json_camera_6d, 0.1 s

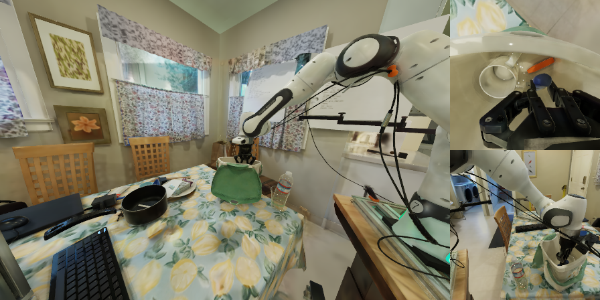R 121 122 796, -4 98 21, 100 5 -7, 27. Camera 477, 4 -96 -26
{"arm": {"position": [0.121, 0.122, 0.796], "rotation": [0.084, -0.207, 0.975, 0.996, 0.054, -0.074], "gripper": 0.027}}

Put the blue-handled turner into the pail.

{"arm": {"position": [0.120, 0.123, 0.797], "rotation": [0.089, -0.206, 0.974, 0.995, 0.054, -0.079], "gripper": 0.007}}
